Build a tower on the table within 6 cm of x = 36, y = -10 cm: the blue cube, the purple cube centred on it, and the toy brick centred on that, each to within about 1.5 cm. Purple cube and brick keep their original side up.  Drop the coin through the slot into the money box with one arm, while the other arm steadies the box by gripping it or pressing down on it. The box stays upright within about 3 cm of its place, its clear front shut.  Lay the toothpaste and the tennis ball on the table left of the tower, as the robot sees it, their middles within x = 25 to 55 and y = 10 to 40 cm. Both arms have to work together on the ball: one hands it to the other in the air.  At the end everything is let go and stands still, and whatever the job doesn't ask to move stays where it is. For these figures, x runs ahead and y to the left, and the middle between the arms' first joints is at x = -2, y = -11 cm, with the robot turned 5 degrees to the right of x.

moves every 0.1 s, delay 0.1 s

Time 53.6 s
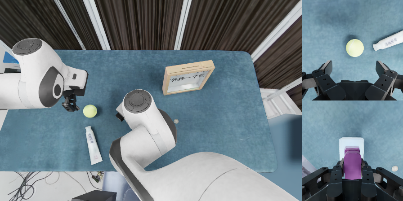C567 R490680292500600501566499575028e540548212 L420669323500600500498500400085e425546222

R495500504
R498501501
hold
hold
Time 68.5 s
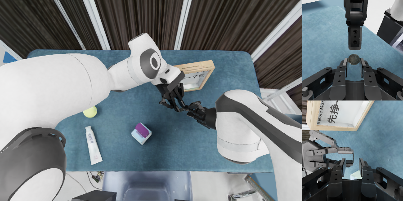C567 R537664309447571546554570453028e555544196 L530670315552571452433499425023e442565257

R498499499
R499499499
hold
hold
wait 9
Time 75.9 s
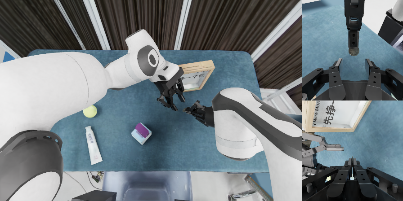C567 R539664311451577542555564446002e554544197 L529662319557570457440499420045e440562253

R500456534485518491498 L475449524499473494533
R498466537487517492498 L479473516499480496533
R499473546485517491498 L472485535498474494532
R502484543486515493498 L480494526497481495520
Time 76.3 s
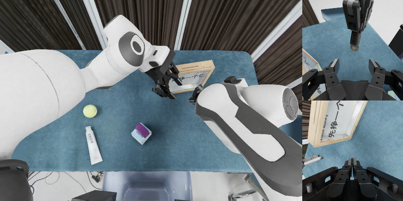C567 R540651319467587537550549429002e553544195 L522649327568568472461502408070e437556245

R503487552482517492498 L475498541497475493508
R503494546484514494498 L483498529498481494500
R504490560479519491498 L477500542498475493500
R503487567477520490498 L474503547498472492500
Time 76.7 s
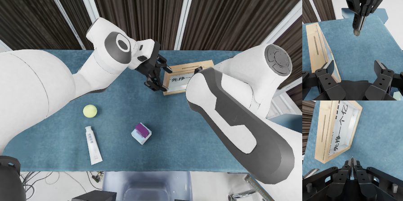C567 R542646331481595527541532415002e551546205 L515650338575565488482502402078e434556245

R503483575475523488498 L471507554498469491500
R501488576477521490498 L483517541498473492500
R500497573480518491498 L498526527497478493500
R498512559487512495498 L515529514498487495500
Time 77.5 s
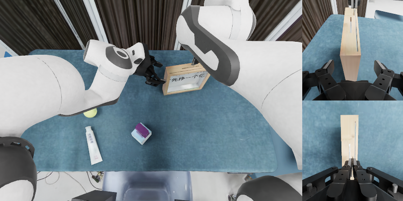C567 R546648358500600500518500402002e551560239 L516663352578561513517499401078e436560252

R493504502 L528512515502499496500
R493501502 L517505514502499496500
R493501502 L509499512502499496500
R494501502 L505495511502499496460
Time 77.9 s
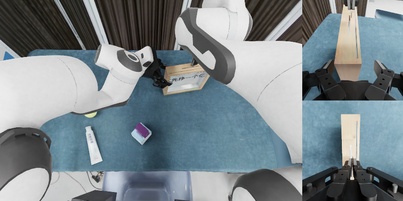C567 R545649359500600500518500402002e551561241 L520666353579561513517498401078e437563255

R494501502 L503494510502499496460
R494501502 L503494509502499496460
R495501502 L503495509502499496460
R496500502 L503496507502499496460
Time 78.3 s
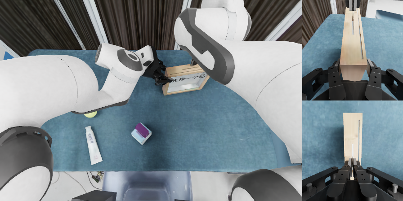C567 R544649359500600500518500402002e551561241 L520666353579561513517499402041e437563256

R499500501 L504496507502500496460
L503496506502500497460
L503496506501500497460
L503496505
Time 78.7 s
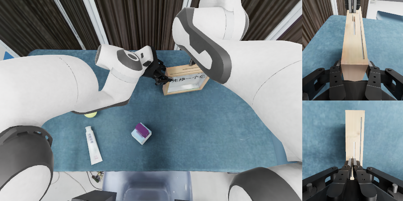C567 R544649359500600500518500402002e551561241 L520666354579559514518500402041e437564256

L502496504
L502496503
L501496501
L501496500
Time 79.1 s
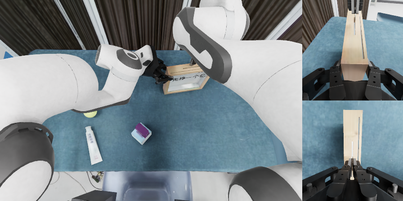C567 R544649359500600499517499402002e551561241 L521666355580558514518500402041e437564257

L501497499
L500497498
L500498498
L499498498
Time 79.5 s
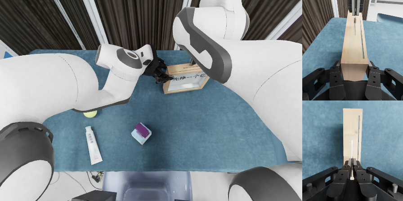C567 R544649359500600499517499402002e551562242 L521665356581557514518500402041e437564257

L499499498
L499499498
L499499498
R499503500 L499499498
R499505500500501501498 L499499498
R499508501 L499499498
R499510501 L499499498
R499512501 L499499498
R499512501 L499499498
R499512502 L499499498
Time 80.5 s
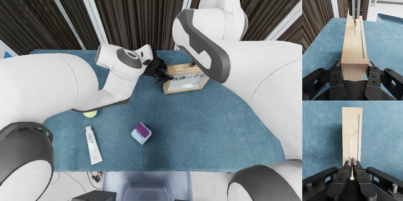C567 R544651359500600498517498402002e551562242 L521665356581557514518500402041e437564257

R499512502 L499499498
R499514502 L499499498
R499516502 L499499498
R500500500500500500498 L499499498
L499499498
L499499498
hold
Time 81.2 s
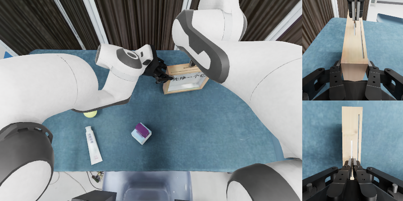C567 R544651359500600498518498402002e551562242 L521665355581557514518500402041e437564257

hold
hold
R500502502501501500498 L500502501
R499504505502502500498 L500502501
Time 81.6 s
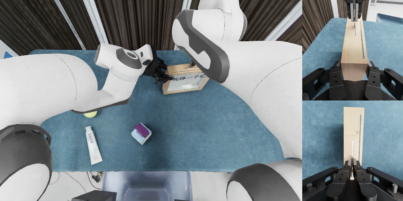C567 R544651359500600498517498402002e551562243 L521664355581557514518500402041e437564256

R499504506 L500502501
R499505506 L500502501
R499504507 L501502501
R499504507 L501502501
R499503508 L501502501
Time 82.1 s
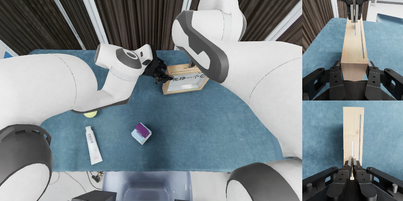C567 R544652359500600498517498401002e551563243 L521664355581557514518499402041e437564256

R499503508 L501502501
R499504509 L501502501
R499504509 L501502501
R499504510 L501502501
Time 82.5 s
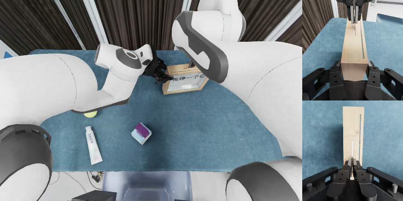C567 R544653359500600497517497401002e551563243 L521664355581557514518499402041e437564256

R499505510 L501502501
R498504510 L501502501
R499503510 L501502501
R499502510 L501502501
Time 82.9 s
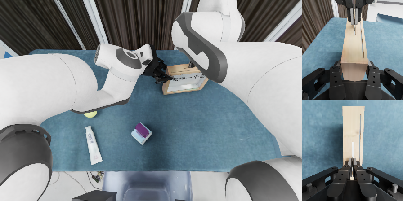C567 R544654359500600497517497401002e551563243 L521664355581557514518499402041e437564256

R499501510 L501502501
R499501510 L501502501
R499500510 L501502501
R499500510 L501502501
R499500509 L501501501
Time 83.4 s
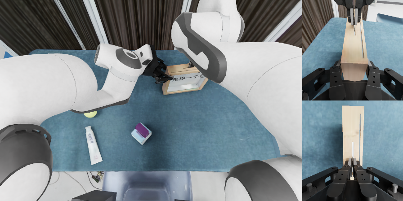C567 R544654359500600498516498401002e550563244 L521665355581557514518499402041e437564256

R500500508 L502501500
R500499506 L502500499
R500499505 L502500497
R500499504 L502499496
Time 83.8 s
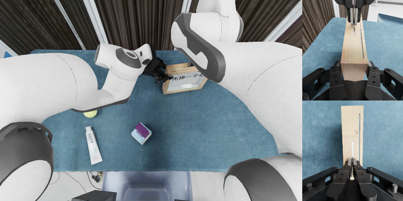C567 R543654361500600499516499401002e550564244 L520665356581557515519499402041e437564257

R500498503 L502499496
R500498503 L502499496
R500500502 L502499496
R500501500 L502499496
R500501500501500500520 L502499496
R500501500501500500520 L502499496
R500501500501500500520 L502499496
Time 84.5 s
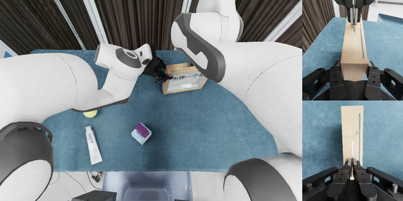C567 R543654362500600501516501401013e550564244 L521665356581557515519499402041e437564257

R500501495499500500508 L502499496
R501501492 L500499497
R501500491 L498499499
R501500492 L497499500
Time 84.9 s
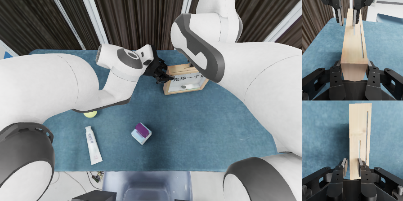C567 R543654363500600502516502401022e550564245 L522665355581557514518499402041e437564257

R501500491 L497499500
R501500492 L497499500
R500499494 L497499500
R500499495 L497499500
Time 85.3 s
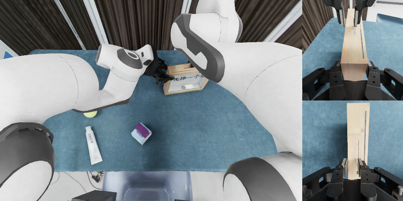C567 R543655362500600500516500401022e550564245 L522665355581557514518499402041e437564257

R500498496 L497499500
R500497497 L497499500
R500497497 L497499500500500501534
R500497498 L497499500500500501534
